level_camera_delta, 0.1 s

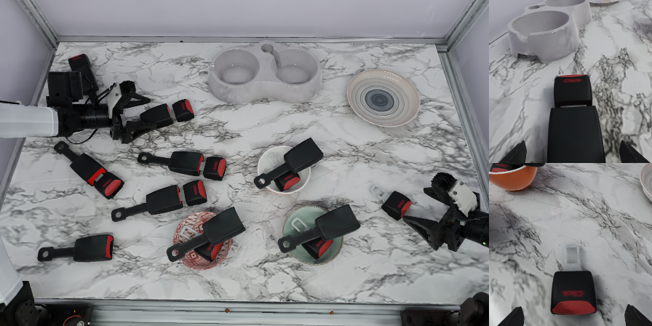R 350 652 221, -60 58 56, 69 1 73, 79. L -248 680 472, 87 38 31, 32 5 -95, 77. Camera 720, -1 90 44, 100 1 0

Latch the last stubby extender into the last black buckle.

R500500500500500500501 L498471502496498501501
